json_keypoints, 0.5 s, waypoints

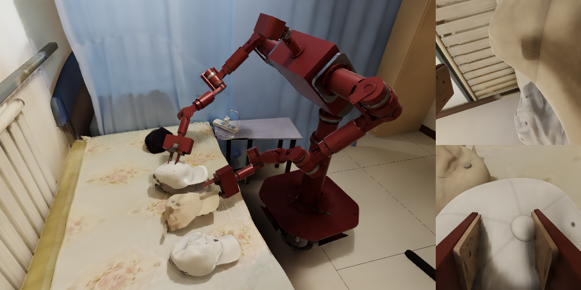R 624 -102 170, 48 60 -64, 77 -64 -2, 27. L 505 102 122, 97 14 -18, -21 21 -96, 74. Camera 767 945 988, -28 -78 -56, -94 34 0
{"right": {"points": [566.7, -173.5, 246.8, 606.1, -86.8, 170.0, 642.7, -117.1, 169.2]}, "left": {"points": [388.0, 85.5, 144.0, 495.0, 112.0, 77.2, 514.6, 92.4, 167.0]}}

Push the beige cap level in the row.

{"right": {"points": [567.3, -173.9, 276.3, 617.3, -96.2, 199.1, 632.7, -108.9, 198.9]}, "left": {"points": [376.1, 97.5, 124.3, 479.9, 115.0, 49.8, 504.0, 102.8, 139.9]}}
